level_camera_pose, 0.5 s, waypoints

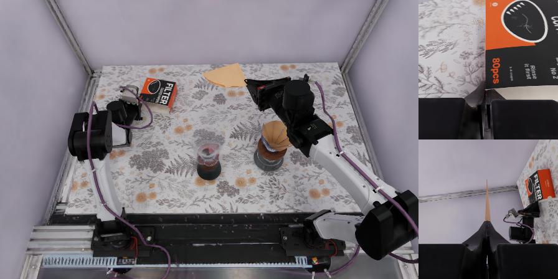R 108 615 556, -36 18 92, 7 98 -17, 0. L -310 927 722, 18 23 96, 98 6 -20, 2. Camera 953, -1 86 51, 100 2 0
R527654389464518592507598483000 L423732431518523596598506480002

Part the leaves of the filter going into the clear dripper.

R527654389464518592507598484000 L422732430517524596598506481026
